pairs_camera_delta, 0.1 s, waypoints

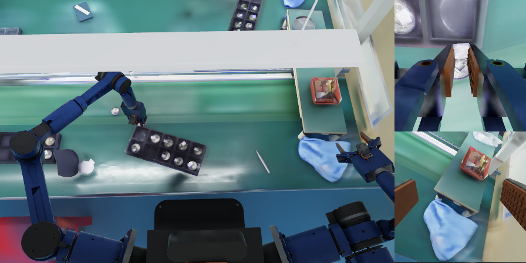R 515 28 1002, -5 -51 86, 88 -43 -20, 75. L -260 -40 1333, 0 37 93, -97 -24 9, 12. Camera 1295, 0 -38 -93

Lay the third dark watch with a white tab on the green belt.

R: position x=+0 y=+0 z=-1 rotation rx=+0.1 ry=+0.0 rz=+0.1 | L: position x=-42 y=-60 z=+29 rotation rx=+0.0 ry=-1.7 rz=-4.2 grip=-12
